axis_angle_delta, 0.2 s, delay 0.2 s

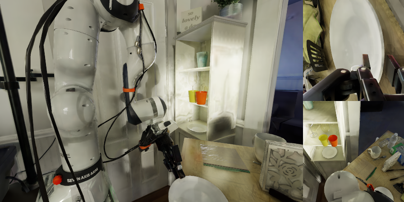R 282 -172 99, -16 -84 -51, 7 51 -86, 26. Camera 4 -437 452, 52 83 -20, 84 -54 -3

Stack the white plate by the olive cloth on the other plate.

position: 0.1 -0.4 -0.4; rotation: -0.54 -0.82 0.19 1.3; gripper: 2.6
